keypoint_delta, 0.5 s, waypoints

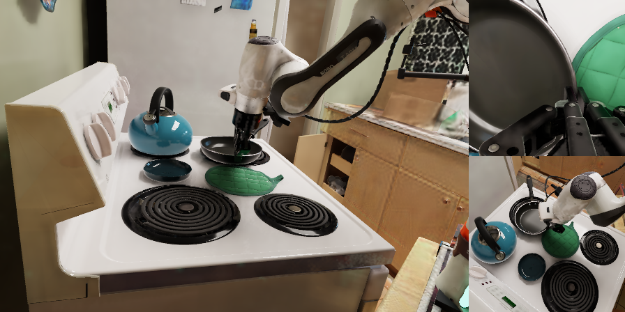R 46 288 856, -6 95 31, 18 31 -93, 5. Camera 330, 4 32 95, 99 -12 0

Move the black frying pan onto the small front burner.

R521454460501502495499498505
